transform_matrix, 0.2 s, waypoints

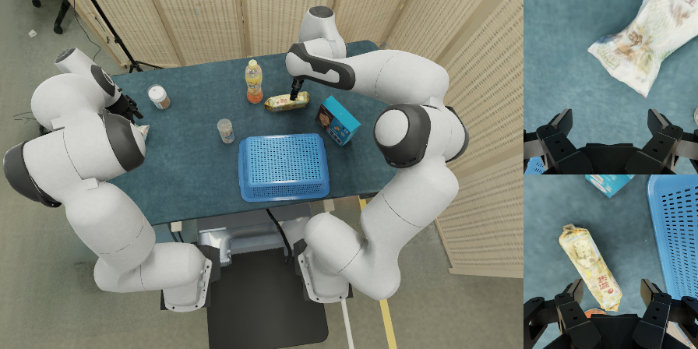R 617 -191 146, -10 13 -99, -94 32 14, 66. L 514 405 128, -20 -25 -95, 96 13 -24, 85. Camera -5 -37 1078, 30 -1 -95, -6 -100 -1
right matrix: -0.336 -0.936 -0.105 0.617 -0.937 0.322 0.134 -0.191 -0.092 0.143 -0.985 0.146; gripper: 0.066
left matrix: -0.184 0.963 -0.197 0.514 0.959 0.131 -0.252 0.405 -0.217 -0.235 -0.947 0.128; gripper: 0.085

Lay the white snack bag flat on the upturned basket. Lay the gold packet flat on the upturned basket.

right matrix: -0.280 -0.958 -0.066 0.632 -0.959 0.275 0.077 -0.182 -0.055 0.085 -0.995 0.140
left matrix: -0.093 0.980 -0.175 0.520 0.977 0.056 -0.206 0.429 -0.192 -0.190 -0.963 0.129
